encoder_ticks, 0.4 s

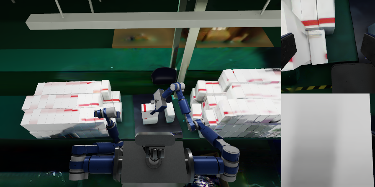R joints -40 101 78 -58 31 102 -72, 490 -13 247, -5 47 -88, 99 12 1, 80. L joints -110 -126 119 -135 50 134 13, 402 283 317, 46 -3 -89, -5 -100 0, 85. Camera -190 38 1449, 57 2 -82, 1 -100 -2
1589,3193,2933,1385,2403,3203,1225,80,796,619,3399,507,2614,3574,2192,85

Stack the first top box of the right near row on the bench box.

1620,3196,2941,1371,2405,3243,1244,86,796,619,3399,507,2614,3574,2192,86
